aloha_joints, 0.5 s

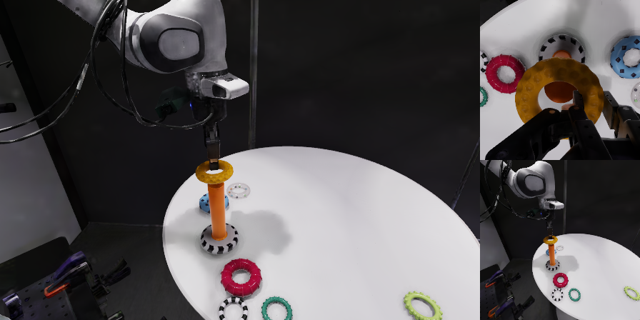R joints -1 0 -5 -130 0 131 31, 517 -55 233, 0 -1 -100, 58 81 0, 25. Camera 188 -487 535, 61 63 -48, 71 -70 -1
[-0.011, 0.004, -0.094, -2.272, -0.005, 2.283, 0.537, 0.29]

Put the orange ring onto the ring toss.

[-0.011, 0.032, -0.094, -2.293, 0.001, 2.333, 0.532, 0.00]
